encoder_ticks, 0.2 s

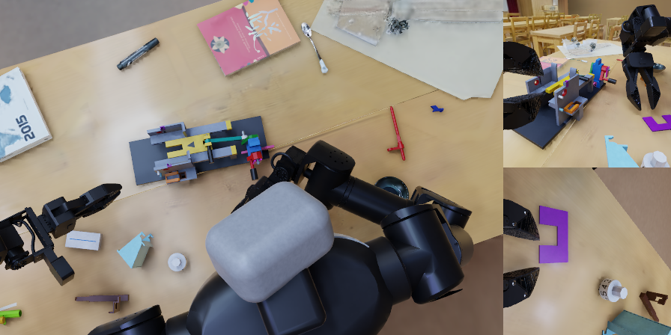R joints 1 -29 40 -114 27 10 80, 164 22 29, -35 60 -72, 86 51 0, 37. L joints -5 74 -19 -86 -52 -68 12, 340 259 181, 18 -87 -47, -19 44 -88, 22. Camera 96 24 1403, 15 -6 -99, -35 -94 0
2062,1716,2506,754,2355,2157,2955,37,1987,2892,1832,1070,1459,1271,2179,22

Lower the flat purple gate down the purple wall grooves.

2062,1722,2513,761,2362,2156,2948,45,1987,2892,1832,1070,1459,1271,2179,24
